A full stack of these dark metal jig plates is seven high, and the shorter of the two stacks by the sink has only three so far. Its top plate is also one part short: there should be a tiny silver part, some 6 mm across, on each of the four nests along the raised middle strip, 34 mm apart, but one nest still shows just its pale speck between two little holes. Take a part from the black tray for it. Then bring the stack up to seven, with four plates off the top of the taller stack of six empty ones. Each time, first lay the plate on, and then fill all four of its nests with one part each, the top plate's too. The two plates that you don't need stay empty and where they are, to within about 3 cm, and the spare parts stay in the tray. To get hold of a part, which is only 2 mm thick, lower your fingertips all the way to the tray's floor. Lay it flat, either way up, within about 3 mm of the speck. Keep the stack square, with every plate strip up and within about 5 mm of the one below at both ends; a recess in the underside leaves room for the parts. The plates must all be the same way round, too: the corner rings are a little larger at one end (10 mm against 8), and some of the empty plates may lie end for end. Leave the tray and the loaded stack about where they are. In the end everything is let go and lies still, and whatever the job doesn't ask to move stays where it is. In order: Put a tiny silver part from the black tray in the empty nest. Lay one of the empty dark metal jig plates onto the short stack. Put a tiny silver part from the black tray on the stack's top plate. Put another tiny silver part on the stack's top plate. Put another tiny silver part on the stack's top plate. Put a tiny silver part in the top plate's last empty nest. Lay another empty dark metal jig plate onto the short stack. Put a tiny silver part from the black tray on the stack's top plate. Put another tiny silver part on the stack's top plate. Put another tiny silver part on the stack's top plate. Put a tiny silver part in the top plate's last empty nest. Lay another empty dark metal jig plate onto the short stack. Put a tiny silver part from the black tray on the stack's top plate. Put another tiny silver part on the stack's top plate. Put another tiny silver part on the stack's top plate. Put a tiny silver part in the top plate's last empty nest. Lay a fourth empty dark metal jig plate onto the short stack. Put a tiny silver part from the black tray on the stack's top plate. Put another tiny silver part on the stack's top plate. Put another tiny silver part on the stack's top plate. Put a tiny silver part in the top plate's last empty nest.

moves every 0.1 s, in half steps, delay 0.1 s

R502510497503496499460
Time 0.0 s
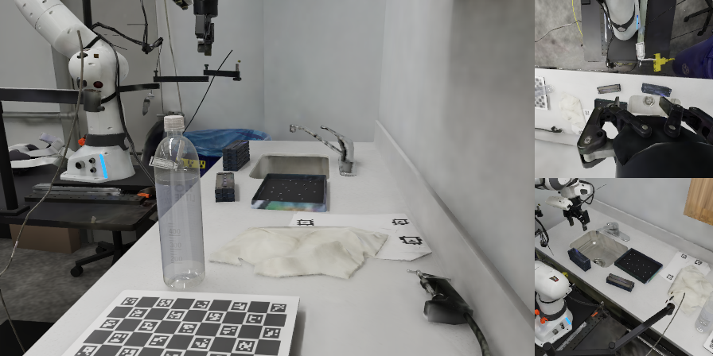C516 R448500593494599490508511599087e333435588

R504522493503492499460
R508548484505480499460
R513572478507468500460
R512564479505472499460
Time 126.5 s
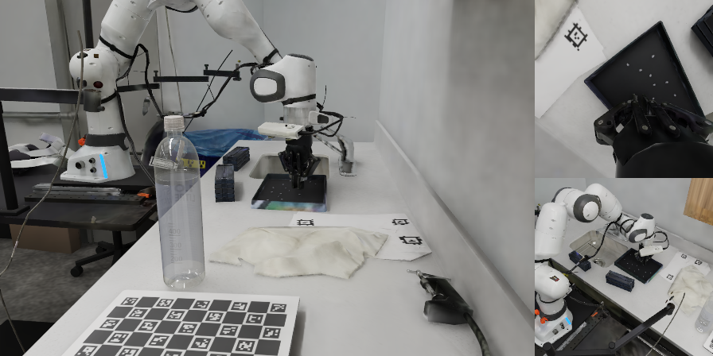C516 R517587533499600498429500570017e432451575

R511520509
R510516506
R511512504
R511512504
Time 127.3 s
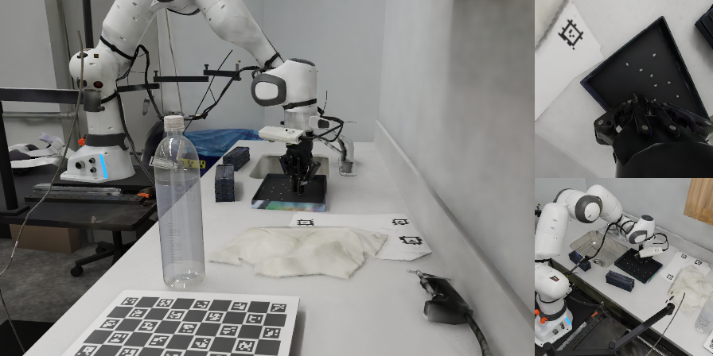C516 R517590534498600499429499571017e434453575

R513512505
R514510504
R513510501
R512508500
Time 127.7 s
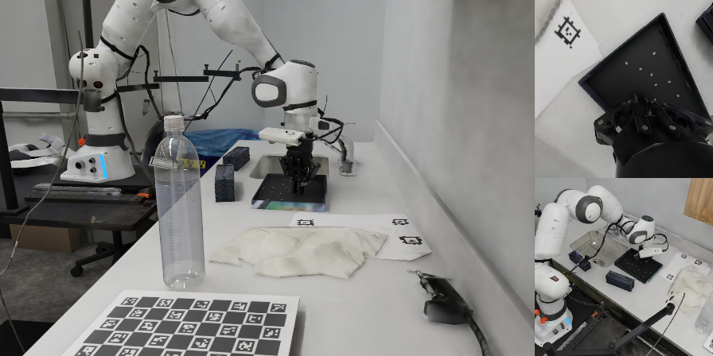C516 R518591534498600500430499571017e434454574

R510508499
R509508501
R509508501
R511506502
R511506502
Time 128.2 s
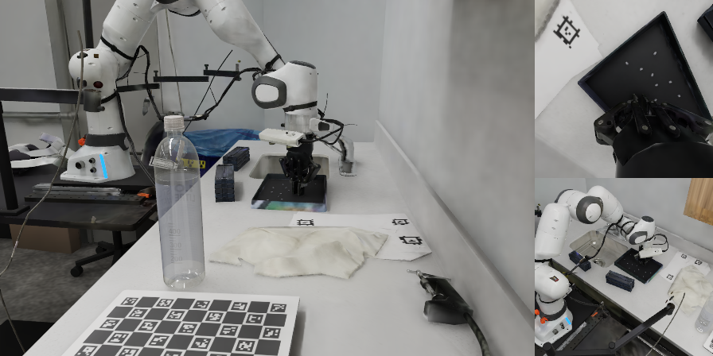C516 R518592534498600500430499571017e434454574

R507504500
R504504500
hold
hold
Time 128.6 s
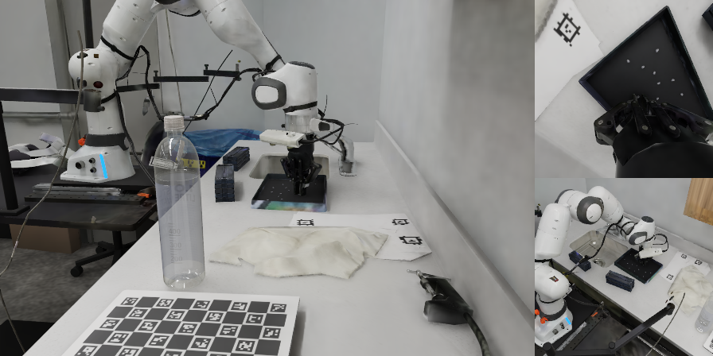C516 R519592534500600500431500572017e434454574

hold
hold
hold
R497504501
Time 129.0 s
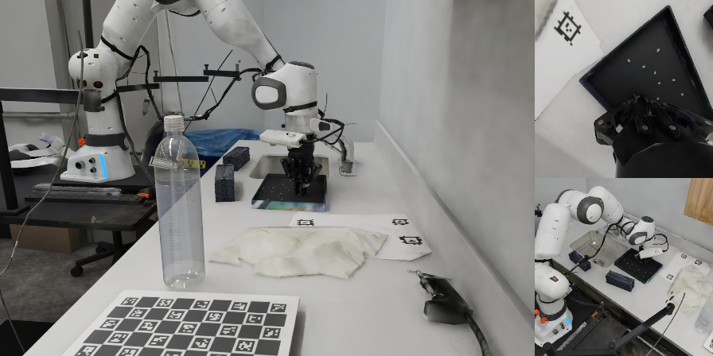C516 R519592534500600500430500571017e434454574

R497504501
R497504501
R497504501
R497504501
R497504501499500502482
R497504501499500502482
R498504499499500502484
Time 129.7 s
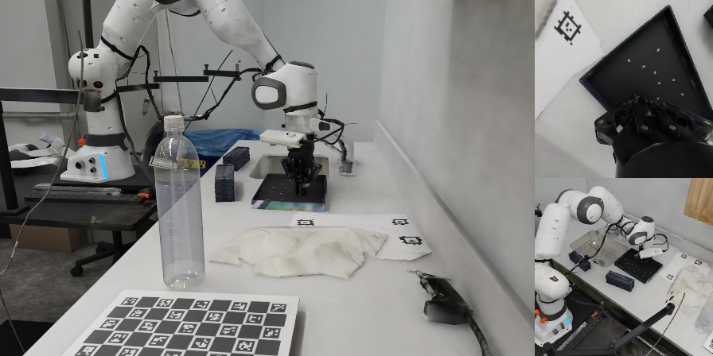C516 R519592535500600500430500571010e434454574

R497504498499500502495
R497502498499500502495
R497502498499500502495
R497502498
R497502498
R497502498
R497502498
R497502498
R497502498
R497502498
R497502498
R497502498
R497502498
R497502498
R497502498
R497502498
R497502498
R497502498
R497502498
R497502498
R497490498
R497476498
R483452497499508502495
R469430498499516502495
R441418497499526502495
R415412502501532503495
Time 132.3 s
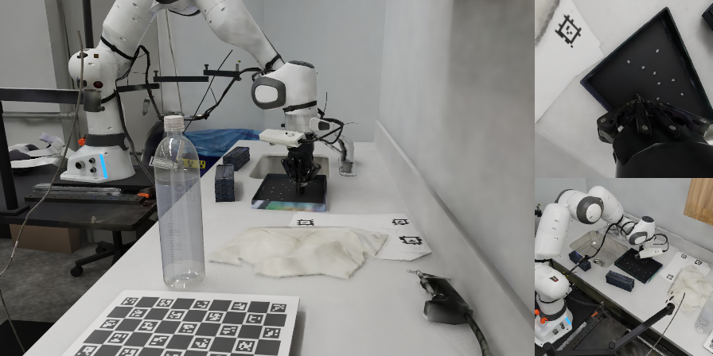C516 R519591534501600500432500574005e433453574

R395412507501536503495
R383420512501536503495
R380426514500536500495
R382432513500536500495
